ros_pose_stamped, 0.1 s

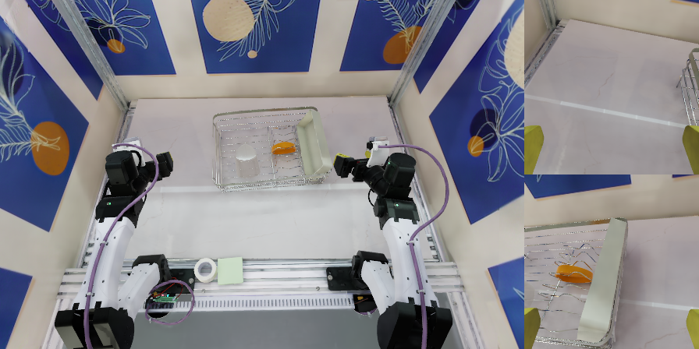R 306 -280 232, 89 29 -35, 22 -95 -22, 93. L 306 328 230, 87 8 -48, 15 -98 11, 93. Camera -171 -14 944, 50 1 -86, -1 -100 -1
right_pose: {position: {x: 0.3058, y: -0.2803, z: 0.2319}, orientation: {x: -0.822, y: -0.033, z: -0.548, w: 0.154}}
right_gripper: {position: 0.0925}
left_pose: {position: {x: 0.3060, y: 0.3279, z: 0.2302}, orientation: {x: 0.855, y: 0.094, z: 0.510, w: 0.009}}
left_gripper: {position: 0.0926}

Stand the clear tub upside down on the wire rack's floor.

finished: true
